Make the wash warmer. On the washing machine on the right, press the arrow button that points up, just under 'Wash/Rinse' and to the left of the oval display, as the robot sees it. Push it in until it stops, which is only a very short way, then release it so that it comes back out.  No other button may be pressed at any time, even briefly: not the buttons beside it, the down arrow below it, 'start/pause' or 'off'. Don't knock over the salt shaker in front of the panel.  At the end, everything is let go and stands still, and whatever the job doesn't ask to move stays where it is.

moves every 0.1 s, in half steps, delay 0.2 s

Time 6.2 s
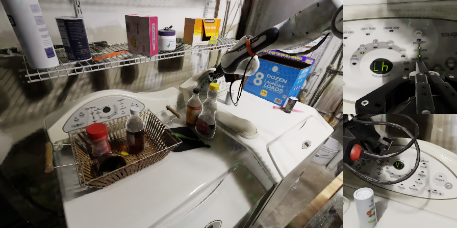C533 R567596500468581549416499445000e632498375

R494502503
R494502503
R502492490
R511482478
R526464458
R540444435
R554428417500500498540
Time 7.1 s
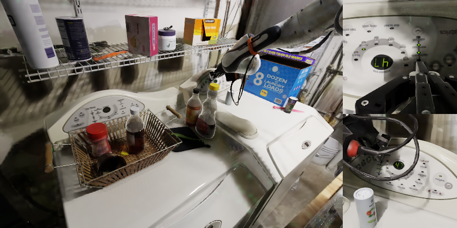C533 R569592498467580550416500445004e633494373

R561436410498500498540
R549462428496500499540
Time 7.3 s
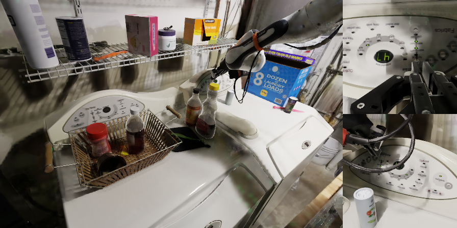C533 R571586494468580551416501445022e636489368

R537482442496500499540
R529496455496500499540
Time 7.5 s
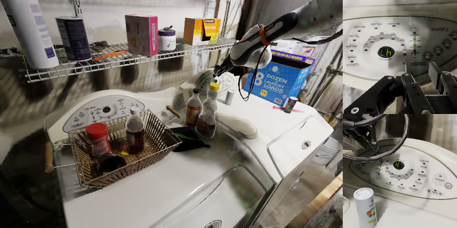C533 R574582490468580551416501445040e638485365

R525502464496500501540
R521500468496500501531
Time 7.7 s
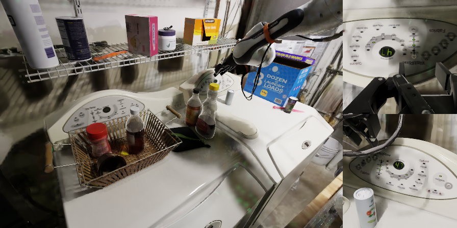C533 R574581489468580550416501445059e638484363

R522498470498500500521
R520496475498500500512
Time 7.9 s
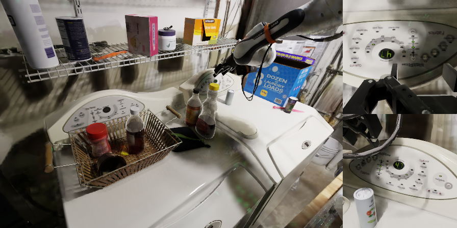C533 R575582488468580550416501445082e639483363

R515498477
R508500485
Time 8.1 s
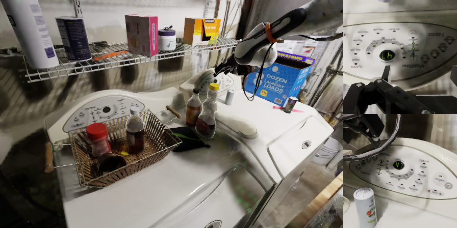C533 R576581487468580550416500445089e640482362

R503502491
R500504500
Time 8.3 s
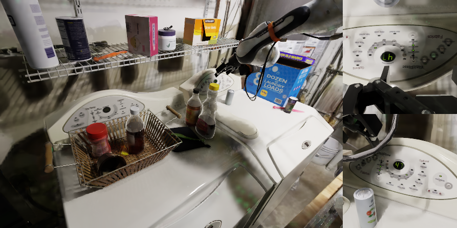C533 R577581485468581549417500445089e641481361

R499504504
R497504507
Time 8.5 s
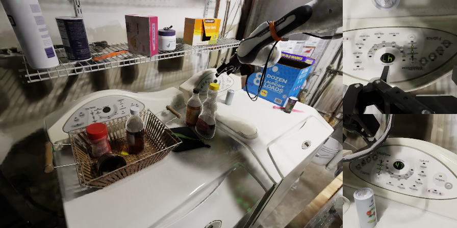C533 R578581484468581549417500445089e641481360

R497502507
R497502507
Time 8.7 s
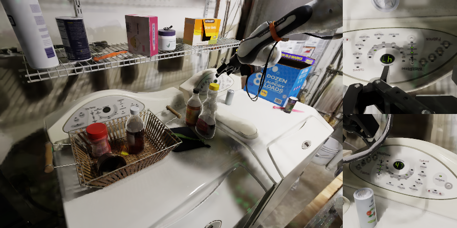C533 R578581484468581549416500445089e641481360

R497502507
R497502507
R497502507
R497502507
R497502507
R497502507
R497502507
R499500504
hold
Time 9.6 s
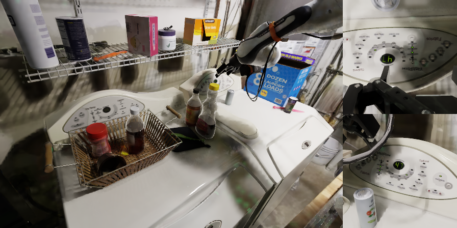C533 R577581485468581549416500445089e641481361

hold
hold
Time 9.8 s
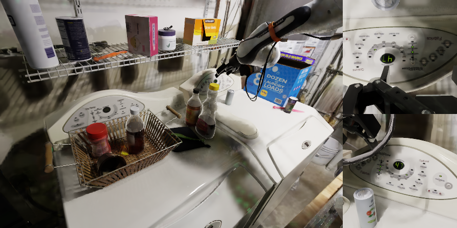C533 R577581485467581549416500445089e641481361

hold
hold
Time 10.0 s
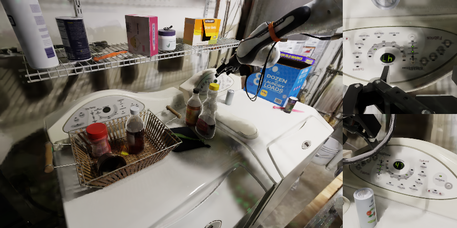C533 R577581485467581549416500445089e641481361

hold
hold
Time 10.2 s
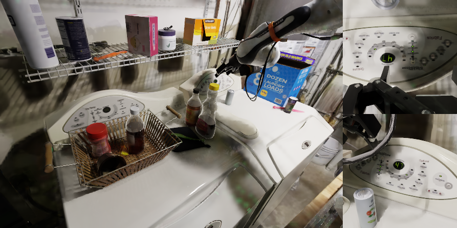C533 R577581485467581549416500445089e641481361

done
